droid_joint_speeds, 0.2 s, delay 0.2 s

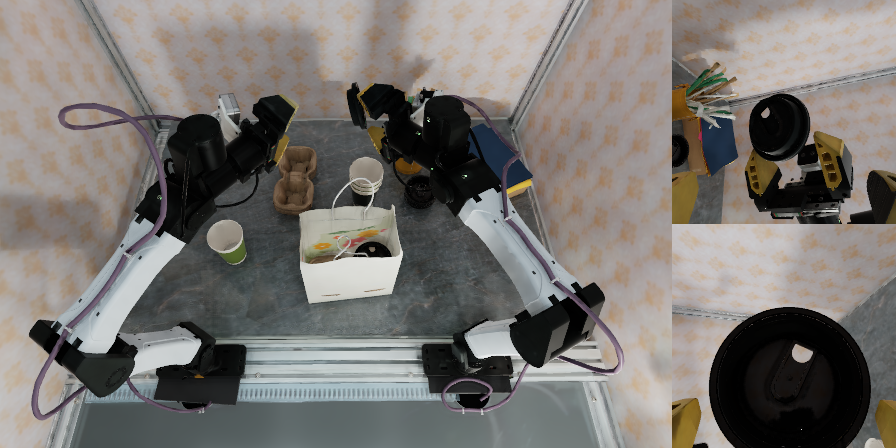R joints 27 78 81 -14 -14 77, 376 -68 411, 74 65 -18, -1 -26 -97, 86. L joints -29 69 81 -20 6 -73, 320 70 450, 77 -62 -13, -7 -29 96, 82. Camera -176 -15 970, 49 1 -87, 0 -100 -1

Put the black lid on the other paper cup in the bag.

[0.20, 0.13, 0.08, 0.15, 0.20, 0.18, 0.11, 0.03, 0.09, -0.03, 0.23, -0.02, -0.26, 0.11]
